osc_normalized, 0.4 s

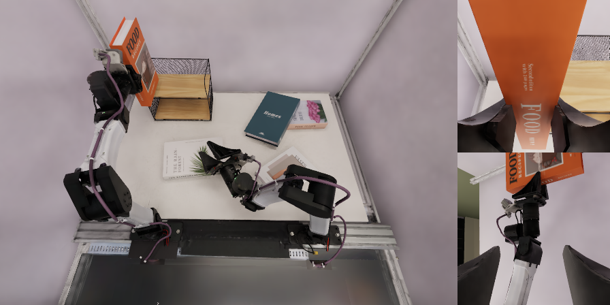R 248 105 219, 85 49 21, -6 48 -88, 70. L 493 386 334, 100 0 -4, 0 -100 0, 35. Camera -122 16 845, 50 2 -87, 2 -100 -1

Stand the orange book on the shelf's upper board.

[0.000, 0.000, 0.000, 0.000, 0.000, 0.000, -0.60, 0.162, 0.028, -0.103, -0.002, 0.004, -0.011, 0.45]
